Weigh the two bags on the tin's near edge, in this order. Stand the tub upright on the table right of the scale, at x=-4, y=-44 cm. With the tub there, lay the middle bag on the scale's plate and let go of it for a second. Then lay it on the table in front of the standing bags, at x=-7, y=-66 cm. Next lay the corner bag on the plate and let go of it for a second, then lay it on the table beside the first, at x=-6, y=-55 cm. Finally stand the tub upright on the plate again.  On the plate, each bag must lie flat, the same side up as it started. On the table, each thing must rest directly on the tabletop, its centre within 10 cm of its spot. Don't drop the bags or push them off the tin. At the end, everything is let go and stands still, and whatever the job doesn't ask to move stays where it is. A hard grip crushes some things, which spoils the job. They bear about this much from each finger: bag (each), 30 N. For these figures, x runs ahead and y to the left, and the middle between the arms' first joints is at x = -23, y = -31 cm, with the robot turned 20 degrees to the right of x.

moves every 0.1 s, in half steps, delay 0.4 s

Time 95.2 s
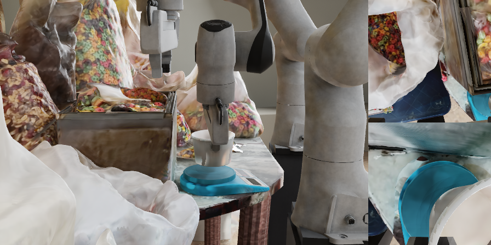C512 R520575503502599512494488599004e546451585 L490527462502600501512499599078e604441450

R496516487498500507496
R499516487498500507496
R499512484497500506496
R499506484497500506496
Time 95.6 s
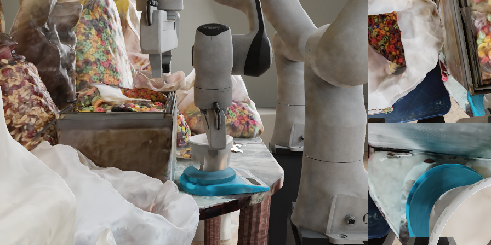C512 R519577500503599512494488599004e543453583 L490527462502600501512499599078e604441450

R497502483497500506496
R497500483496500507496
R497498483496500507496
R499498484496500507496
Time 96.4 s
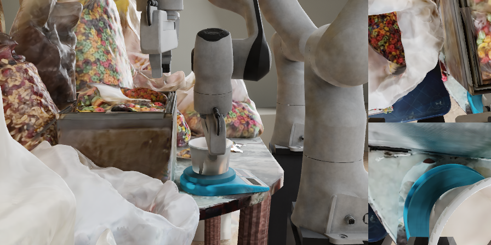C512 R518580500501599513493487599004e542455582 L490527462502600501512499599078e604441450

hold
hold
hold
hold
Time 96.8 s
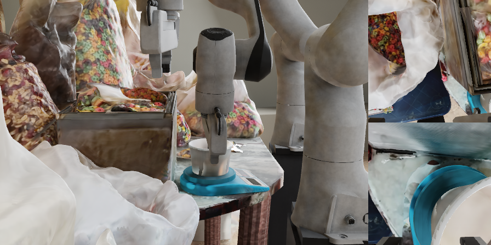C512 R518580499500599512494488599044e542455582 L490527462502600501512499599078e604441450

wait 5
R501476499
R501452496
R500430494
R499412499
R498426507
R500446514
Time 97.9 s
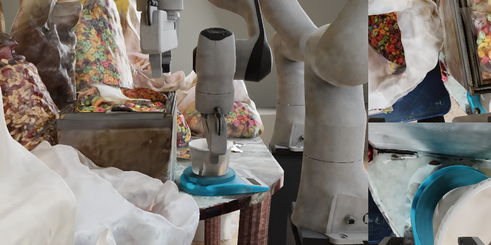C512 R518579498500599511494489599041e542455582 L490527462502600501512499599078e604441450

R515438541503502500537
R529422561503502497537
R536402583501500499523
R538390597
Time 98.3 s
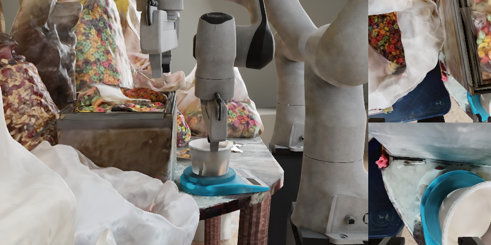C512 R518571495499599511494489599041e545452584 L490527462502600501512499599078e604441450

R529418584506500509500
R517452567508502511500
R512484547508502511500
R509500530504502504500
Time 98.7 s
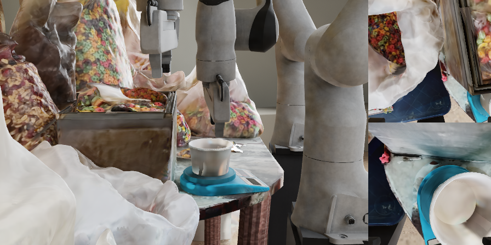C512 R521560498504600509493492599079e553446588 L490527462502600501512499599078e604441450

R505506520
R503506514
R501504510
R500500506
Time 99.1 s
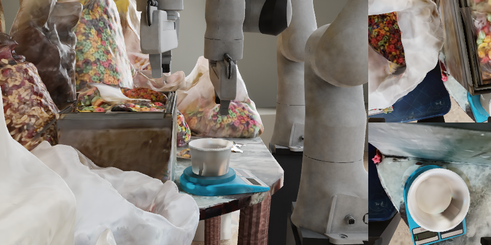C512 R523551505499599511493489599077e570438590 L490527462502600501512499599078e604441450

hold
R501496499
R501496499
hold
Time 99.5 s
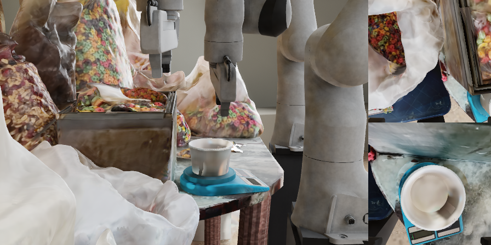C512 R524552508501599512494488599077e571438590 L490527462502600501512499599078e604441450

hold
hold
hold
hold
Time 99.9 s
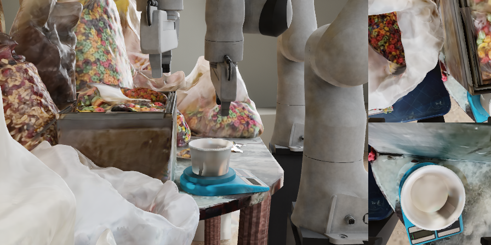C512 R524552508500599512494488599077e572438590 L490527462502600501512499599078e604441450

hold
hold
hold
hold
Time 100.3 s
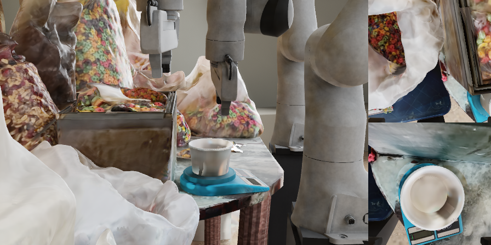C512 R524552508499599512494488599077e573438590 L490527462502600501512499599078e604441450

hold
hold
hold
hold
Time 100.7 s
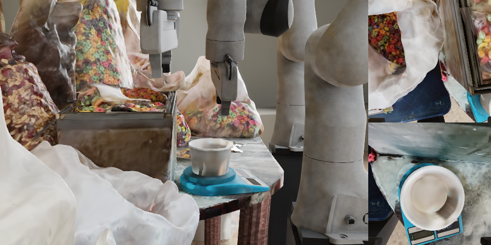C512 R524552508499599512494488599077e573438590 L490527462502600501512499599078e604441450

hold
hold
hold
hold
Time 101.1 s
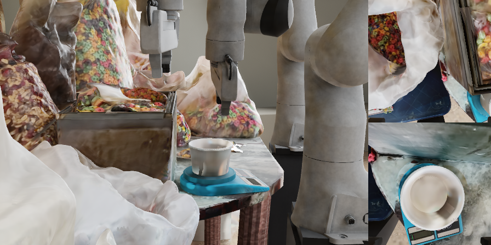C512 R524552508499599512494488599077e573438590 L490527462502600501512499599078e604441450

done
